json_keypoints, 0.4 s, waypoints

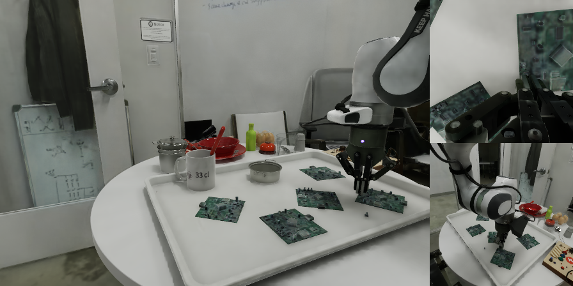R 453 -96 33, -1 0 -100, -96 -29 1, 2. Camera 129 497 305, 84 -47 -25, -49 -87 -2
{"arm": {"points": [453.8, -95.7, 153.2, 463.1, -93.2, 33.1, 442.3, -99.4, 33.3]}}

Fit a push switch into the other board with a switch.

{"arm": {"points": [453.7, -95.1, 153.0, 463.4, -92.6, 33.0, 444.3, -98.4, 33.0]}}
